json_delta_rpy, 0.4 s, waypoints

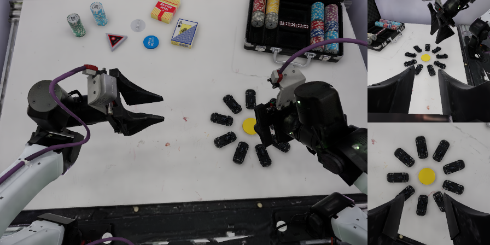R 236 -194 136, 67 29 -68, 39 -92 -1, 70. L 242 67 236, 7 -100 4, -100 -7 1, 39. Camera -24 28 803, 37 -2 -93, -7 -100 0

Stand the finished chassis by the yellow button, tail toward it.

{"right": {"position": {"x": 2.9, "y": 7.2, "z": -1.6}, "rotation": {"roll": 0.5, "pitch": -1.8, "yaw": 3.2}}, "left": {"position": {"x": -0.1, "y": 0.8, "z": -0.7}, "rotation": {"roll": 0.1, "pitch": 0.4, "yaw": -0.3}}}
